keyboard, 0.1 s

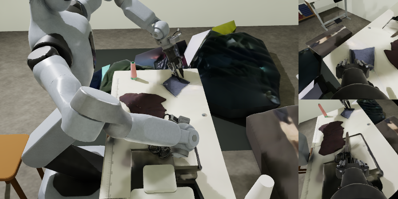R 85 885 723, -5 85 52, 97 17 -18, 35. L 181 879 1254, 41 84 -35, -66 1 -75, 38. Camera 894, 0 64 77, 100 0 0

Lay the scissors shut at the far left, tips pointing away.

R> f1 L> d1 x1
